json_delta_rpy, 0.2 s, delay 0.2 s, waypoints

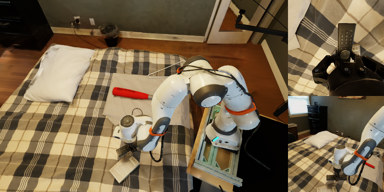R 471 305 85, 0 2 -100, -82 57 1, 50. Camera 231 620 1187, 24 -53 -81, -91 -42 0

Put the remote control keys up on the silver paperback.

{"arm": {"position": {"x": 2.0, "y": 67.1, "z": -10.0}, "rotation": {"roll": -1.0, "pitch": -0.1, "yaw": 4.3}, "grip": 0.11}}
